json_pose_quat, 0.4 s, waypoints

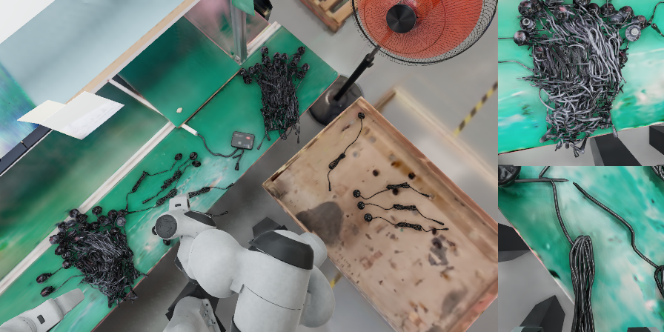R 322 -13 247, 2 -2 -100, 89 -46 2, 46. L 307 397 453, 4 -3 -100, 0 -100 3, 78. Camera 226 -239 1246, 13 -10 -99, -59 -81 0
{"right": {"position": [0.322, -0.013, 0.247], "rotation": [0.011, 0.854, 0.520, 0.003], "gripper": 0.046}, "left": {"position": [0.307, 0.397, 0.453], "rotation": [0.015, 1.000, 0.003, 0.019], "gripper": 0.078}}

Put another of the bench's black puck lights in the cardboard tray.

{"right": {"position": [0.333, 0.007, 0.174], "rotation": [0.002, 0.844, 0.536, -0.005], "gripper": 0.048}, "left": {"rotation": [0.014, 1.000, 0.002, 0.020]}}
